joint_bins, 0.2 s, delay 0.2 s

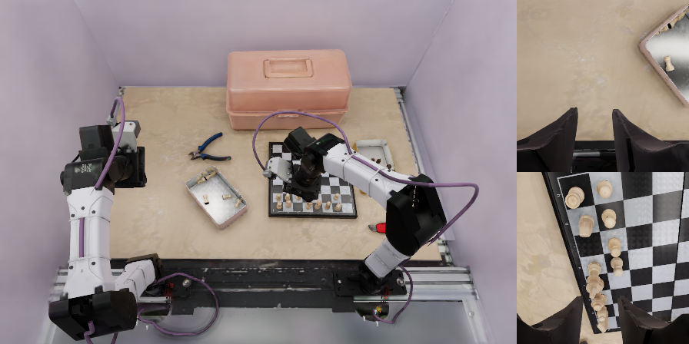R joints 36 93 71 -59 -6 -44, 244 -135 99, 4 17 -98, 98 -18 1, 33. L joints 10 58 67 -62 6 9, 233 333 223, 58 0 -81, -1 -100 -1, 34. Camera -162 13 956, 49 0 -87, -1 -100 0

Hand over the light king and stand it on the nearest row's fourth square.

91 106 137 109 120 136 98 128 128 128 128 128 128 95
